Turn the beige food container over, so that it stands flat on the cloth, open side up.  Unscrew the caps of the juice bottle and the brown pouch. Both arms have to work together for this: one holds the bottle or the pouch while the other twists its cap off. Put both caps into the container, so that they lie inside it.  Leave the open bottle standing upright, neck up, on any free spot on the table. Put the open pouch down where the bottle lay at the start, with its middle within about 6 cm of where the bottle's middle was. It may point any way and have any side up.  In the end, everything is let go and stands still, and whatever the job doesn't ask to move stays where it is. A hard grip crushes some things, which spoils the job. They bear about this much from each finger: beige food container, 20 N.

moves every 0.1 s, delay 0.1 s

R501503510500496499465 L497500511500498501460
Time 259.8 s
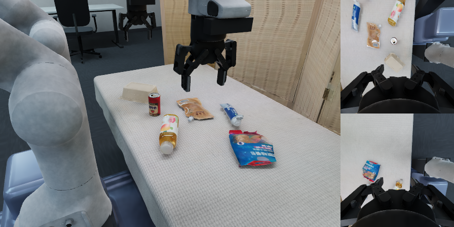C530 R520560379499600499409499459085e412474334 L467559497499600499410498457085e361474448

R502506519500492497465 L494500522500495501460
R504510531500487495468 L492500537499493502460
R504515539500484494477 L491500548499491503460
R504519543500482494486 L492501553499490504460
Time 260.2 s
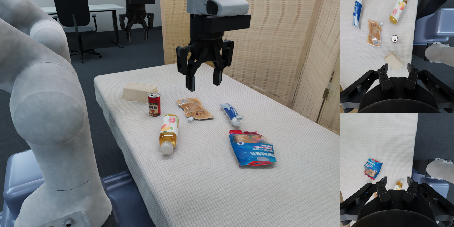C530 R521560384503600499412502453060e413474334 L465559502499600499412499453056e362473448

R502517531500487497495 L496502540499494504462
R503518531501486497500 L499503540499494505472
R504518532501485496500 L502503542499494505482
R505519538501483495500 L503503549499492506492
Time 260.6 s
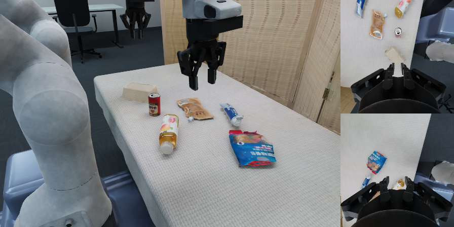C530 R522564396509600500421507439050e418471334 L464558515497600497417496445013e368470450

R502516530500487496500 L502503540499494505500
R501517531500486496500 L505505542499493505500
R502517533500485495500 L507506544499493505500
R503518537500483495500 L508506549499492505500
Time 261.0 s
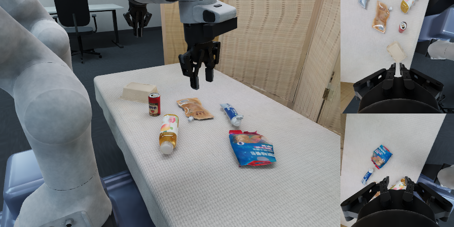C530 R522566404513599501429510430050e422470336 L464558525495600496421494439013e375468454

R500519542500481494500 L510511553499490506500
R497520545500479493500 L512517554499489506500
R497518541499481493500 L512519548499489506500
R494518541499480493500 L513527544499489506500
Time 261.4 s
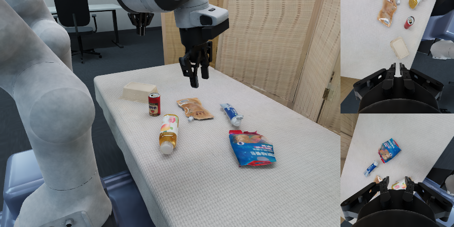C530 R522570418519598506445516418050e427468339 L466561539492600494428490432013e387466463

R491517541499479493500 L514533540499488506500
R491515537499481494500 L513533534500489505500
R488514537499482494500 L513538530499489504500
R487514537499482493500 L514542526499489504500
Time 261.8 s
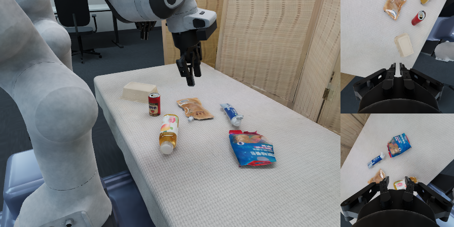C530 R519573428523597509460518410050e431467342 L468568548489599493434487426013e397466470

R485513538499481493500 L514545523499488504500
R483513539500481493500 L514548521499488503500
R482513539500481494500 L514551520498488503500
R483512539500481494500 L514552519498488503500
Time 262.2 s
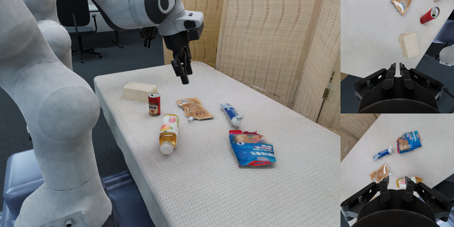C530 R514576439528595514477520405050e433466346 L471580553486599492442485420013e406468477

R488510529499486496500 L511539516499490502500
R488510530499486495500 L511539516499490502500
R488510533500485495500 L512541516499490502500
R485511538500483494500 L513545517499489502500
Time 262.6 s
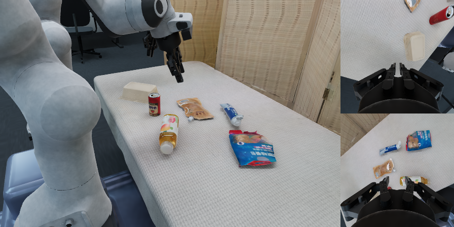C530 R509578447531593518492521403050e436466349 L473592556484598489450482415013e415471484

R488510530500487496500 L511538515499491502500
R487511531500486496500 L511541515499490502500
R487510533500486496500 L512543516499490502500
R485511538500484495500 L513548518499489502500
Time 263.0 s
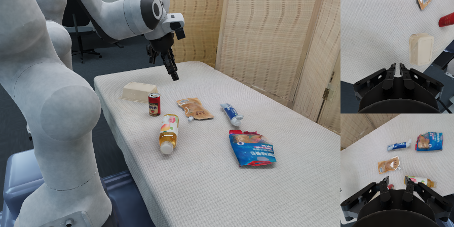C530 R504579456533592522508521403050e438466353 L475602559483598487457481412013e423476490

R489510531501488496500 L510539515499491502500
R487512533501487496500 L508528512499493501500
R485513536501485495500 L506516508500496501500
R484513537501485495500 L506507506500497500500
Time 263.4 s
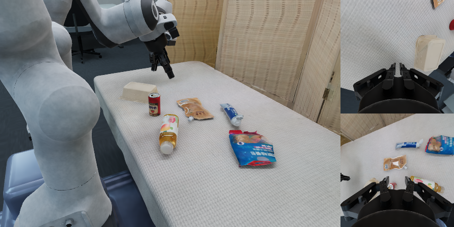C530 R499581465535590527524520405050e442466358 L477612562481597485463479409013e429481495

R479517539501483495500 L505503505
R476519540501482495500 L504503503
R478519536501484497500 L502504502
R476522534501483497500 L501505501
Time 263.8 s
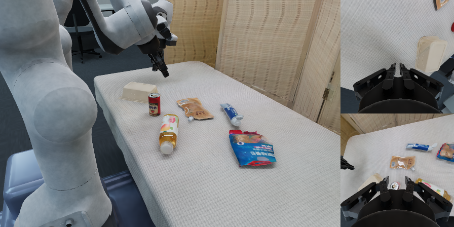C530 R492584474537587533542517411050e447467364 L478612563482597485465479409013e430481496

R473524534501482497500 L500504500
R475523530501484497500
R471526529501483497500
R467528528501482497500
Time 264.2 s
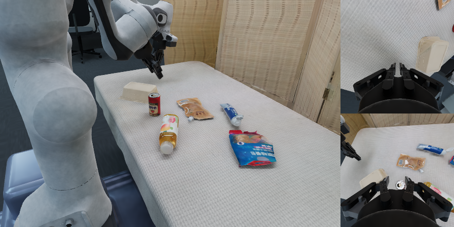C530 R485589482535585539558513419050e454469370 L478614564481597485466479409013e431482496

R468527526501483497500
R466530525501483496500
R465531525501482495500
R469530523500484495500
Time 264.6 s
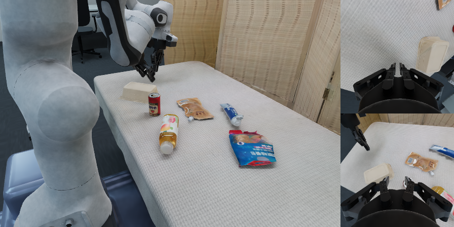C530 R475596488531583547572511432050e460472377 L478614564482597485466479409013e431482496

R469531523500484495500
R470531524500484494500
R472529523501485494500
R480523518501489496500
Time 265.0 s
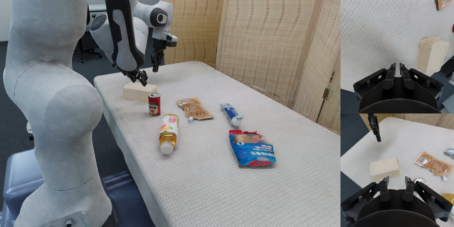C530 R465603492527581552584506446050e464476384 L478614564482597485465479409013e431482496

R483520517501491497500
R485517515501492497500
R486516514501493496500
R486515513501494497500
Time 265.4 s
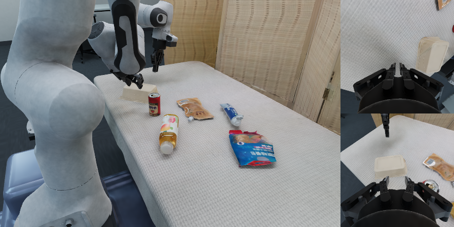C530 R460608496524580555589503455050e467479389 L478614564482597485465479409013e431482496

R487514511501495497500
R489512510501495498500
R491511510501496498500
R492510509501496498500
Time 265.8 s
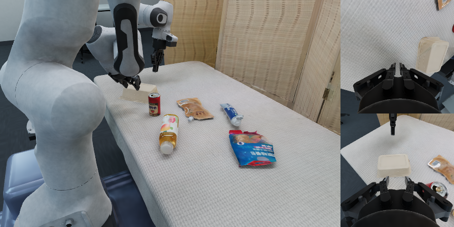C530 R457611498523580556592501461050e468481392 L478613564482597485465479409013e431482496

R492510509501496498500
R492510508501497498500
R494508507
R496507506
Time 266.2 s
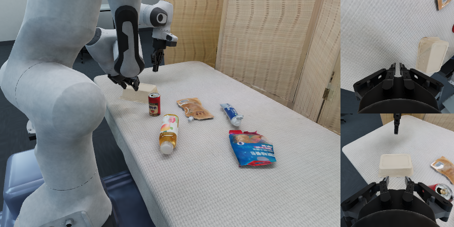C530 R455612499522579557593500464050e468483393 L478613564482597485465479409013e430482496

R498505505
R499505505
R499504504
R499505504
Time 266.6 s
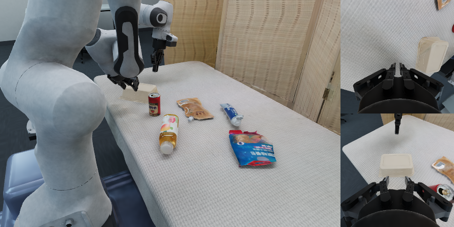C530 R455612499522579557593500464050e468483394 L478613563482597485465479409013e430482496

R498505503
R498504503
R499502502
hold
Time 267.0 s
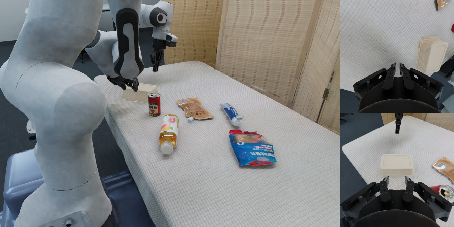C530 R454614500522579558593500464050e469484395 L478613563482597485465479409013e430482496

hold
hold
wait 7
R501504500501500500500 L500505500
R501510501502499499500 L499511500
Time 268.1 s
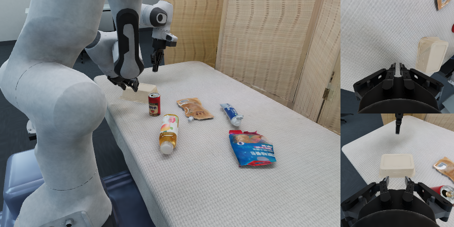C530 R454614501522578558593500464050e469485396 L478613563482597484465479409013e430482496

R502521504504499498500 L498522499
R502531506505499498500 L498532499501499500500
R502534510505499499500 L498536500
R501534515505500500500 L499537500
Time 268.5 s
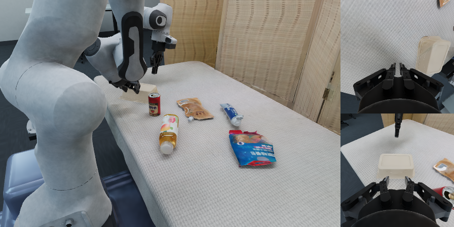C530 R456618501524575562594498466050e471487397 L477617562481597484465479409013e431483497

R503526522503500501500 L501529500
R504519527 L502521501
R506512533 L503513501
R509509536 L503509501
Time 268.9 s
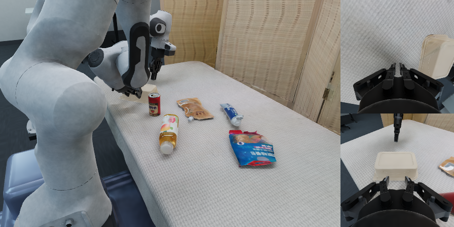C530 R457624505524572565594500465050e475493402 L476624561480597484466478409013e433485499

R511508538 L503507501
R512510539 L503506500
R512512538497499500500 L502506500
R510513538496498501500 L502506499
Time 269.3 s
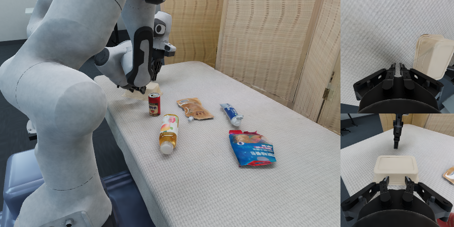C530 R461623516526570566593500464050e477498406 L475625560481597484466478409013e434486499

R508514535496498502500 L502505499
R507514532496498502500 L502505498
R505516526497498502500 L502504498
R503517521497498503500 L502504498
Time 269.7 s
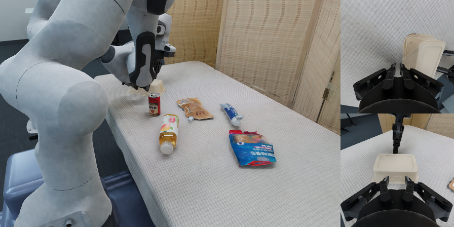C530 R465625526527570566593499464050e478504410 L475626560480597484466478409013e434486499

R500515514497498503500 L502503498
R498512509496498503500 L502503498
R497509505497498502500 L502502499501499498531
R497508504497498502500 L502502498500499499531
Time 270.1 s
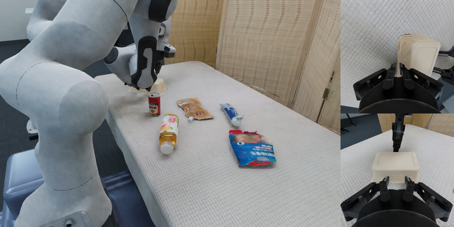C530 R466627529526570566593499464050e478507412 L475626560481597485466479408015e434486499

R497508504497498502500 L501502496500499499527
R498508504497498502500 L499503493499499500517
R498508504497498502500 L498503489497499501508
R498508504497498501500 L497504486496499502500
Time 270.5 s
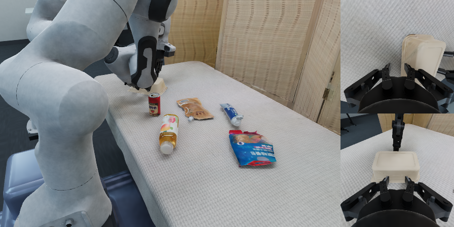C530 R466627529526571566593500464050e478507412 L476626562483598488466483408044e433485499

R498508504497498501500 L497504486496499502500
R498508504497498501500 L497504486496499502500
R498508504497498501500 L497504486496499502500
R498508504497498501500 L497504486496499502500
R498508504497498501500 L497504486496499502500
R498508504497498501500 L497504486496499502500
R498507503497498501500 L496500484496499502500
R497506502497498501500 L496497482496499502500
R497505501497498501500 L494492478496499502507
R496505499497498501500 L493488474496499502507
R496505498499498501500 L491485469496499502509
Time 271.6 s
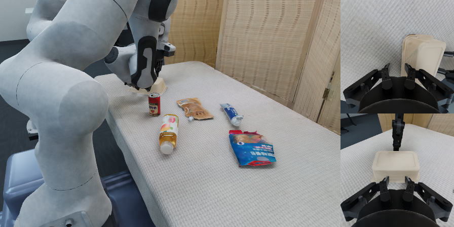C530 R465627529526571566593499464050e478507412 L476625563484598488466483408048e433485499

R496505498501498500500 L489484464496500502500
R496505497503498500500 L488484462496500502509
R497504497504499499500 L488485461496500503505
R498503497505500498500 L487486461496500503508
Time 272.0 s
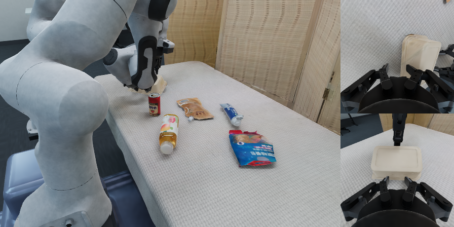C530 R464628527525570567594500466050e478507412 L475620559485598487466483408058e430481495

R499501498506500497500 L488485464497500503505
R498500498507500497500 L488485467
R498499497507500497500 L487483468
R497498492505500498509 L486484467
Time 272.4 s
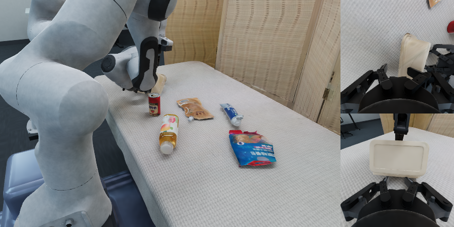C530 R463629525526566571594500466050e478507412 L473616551484598485467480408064e425477491

R497497488503500499509 L485485467
R495496479501501499518 L484484466
R494496470501501499511 L483483466
R493495465500500499519 L483484464
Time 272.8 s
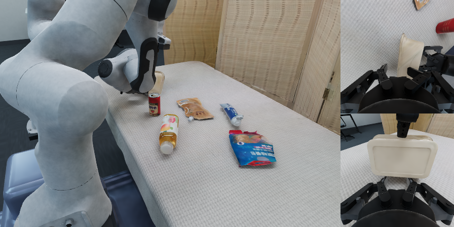C530 R461630523526563573594500466065e478506411 L470612541483597483467479408064e419473485

R492494462500500499511 L482486462
R493492461499500499510 L481492458502501501494
R494489461 L480498456502501501494
R496489469 L485501467
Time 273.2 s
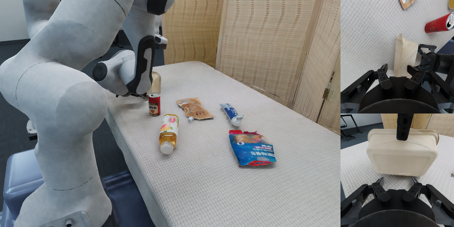C530 R458630515526563573594501466080e478502409 L465609529482597483467477408060e412469479

R497485463501504501500 L488505472503500500487
R497483457501507503500 L490508476503500499487
R498484457501507503500 L493508481503500499491
R501482452501512505500 L493508479503501499487
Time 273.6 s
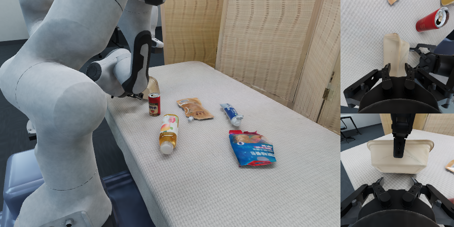C530 R455627506526563573593505463080e476496404 L460611518481596482467476408045e407467474

R504480448501516507500 L494508477503501498487
R505482453500516507500 L496506481503501498487
R506480450500518508500 L496509482503500498493
R508479448500520509500 L497511483503500498500
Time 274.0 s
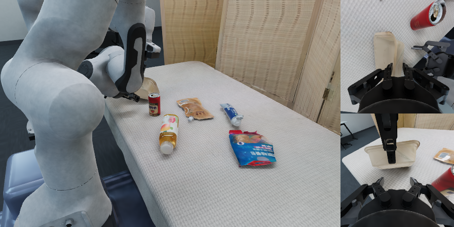C530 R454623497529564571587513453080e474489399 L457613511480596482467477409032e405467473

R508481454500517507500 L499511487502500498500
R509480451501518508500 L499514486
R509479448501520510500 L500516486
R508483454500517508500 L502514489
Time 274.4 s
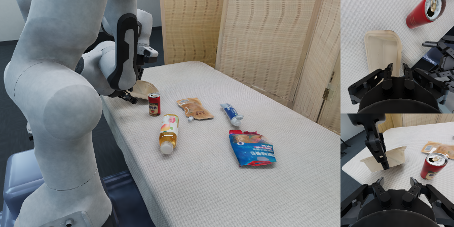C530 R455617485534566567575524438080e469481391 L454617506481597483466478409032e405466472

R509482454500519509500 L502517488
R510481454500521512500 L503520487
R514480459500523514505 L503520487
R518479464501524515505 L503520487
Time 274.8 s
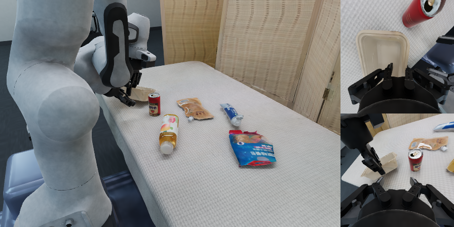C530 R456614476538569562561531427081e463476384 L453620502481597484466478409032e406467472

R524479473501525515500 L503515490
R526481479501525515500 L504510493
R527483485501525516500 L506499497
R527485488502525517500 L507489500
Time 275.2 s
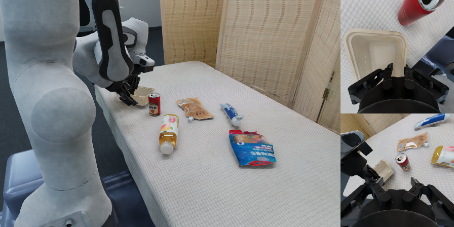C530 R463608471542573554537540416085e457471376 L451624498481597483466478409032e407467472

R527487490502525517500 L510473501
R526488493502525517500 L510459501502501498500
R518490495502518513500 L509462501
R516491495502517513500 L516459502502504498534
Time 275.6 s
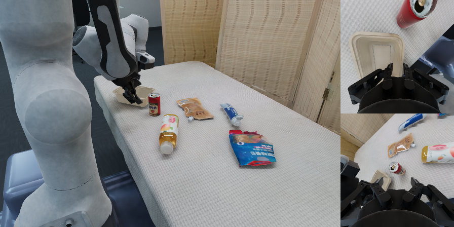C530 R471605469544578545509546412085e454469372 L452619497482597483466478408032e403466469

R516492493502517514500 L522459502502507497534
R514493493502515513500 L522465502502507498530
R515494491502514512500 L529466503502510498520
R515495489502514512500 L535467505502513497511
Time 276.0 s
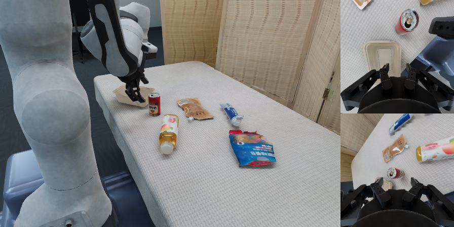C530 R476604468542581540490548413085e454469371 L457609497484598486462481410058e393465464

R515496487502515513500 L539467506502515497500
R516496484502516513500 L541466510501517497500
R516497481501516513500 L542465512501518497500
R516497480501515512500 L542465514501518497500
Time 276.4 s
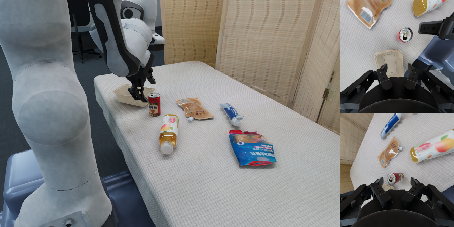C530 R481603465539585536471548417085e455469370 L467600498487599489451484415065e391465462

R516497480502514512500 L541465517502518497500
R516497480503514512500 L540466519502518497500
R516497480503515512500 L540467521502519497500
R516497480503515512500 L540467524501519498500
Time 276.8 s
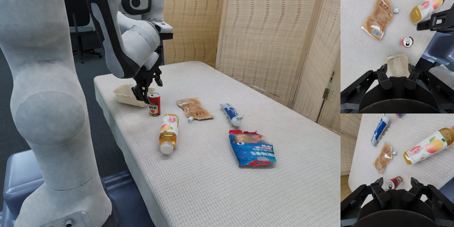C530 R486603461535588531453545424085e454468368 L477590501491599493437489423065e391465462

R516496481503515512500 L539468526501519498500
R516496481504515511500 L539469528501518498500
R515496480504515511500 L538470531502518498500
R514497480504514510500 L536471534502518498500
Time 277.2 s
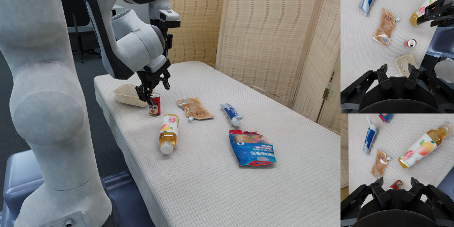C530 R491604456530592526435539435085e453468366 L487580507495600496425494434065e392465463

R513497480504514510500 L535471535502518498500
R511497480505514510500 L533471537501518499500
R509497480505514510500 L531472539501518499500
R508497479505514509500 L531472541502518499500
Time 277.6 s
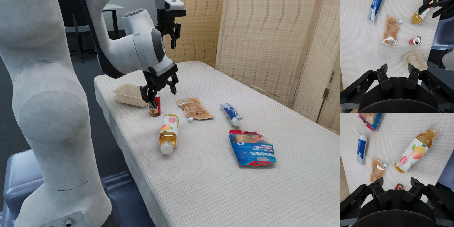C530 R495605451523595523421532447085e452467365 L495571515499600499415499447065e396465465

R507499475506517510500 L523481532501513500500
R507500471506519511500 L516489523501508501500
R507502469506520511500 L510497514501505502500
R506502471505518510500 L507500510500504502500
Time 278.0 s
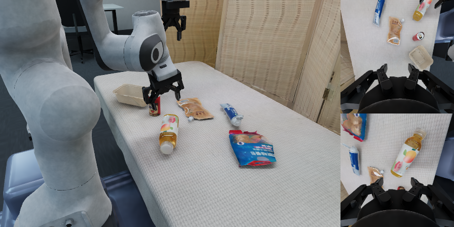C530 R497606444515596522409522464085e450467363 L501565522502600500410502456065e399466467

R505501474504515508500 L505500508500503502500
R503499482503510505500 L505499508500503502500
R502498484503508504500 L505498508
R502498486503507504500 L504499506
